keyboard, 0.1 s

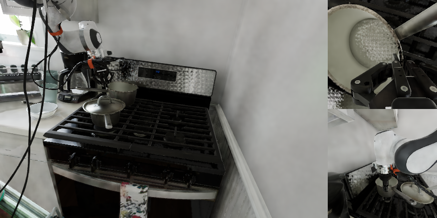R -297 339 961, 24 97 2, -96 24 -13, 9. Camera 480, 4 41 91, 99 -10 0

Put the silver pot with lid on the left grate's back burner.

> a3 f2 w1 x8
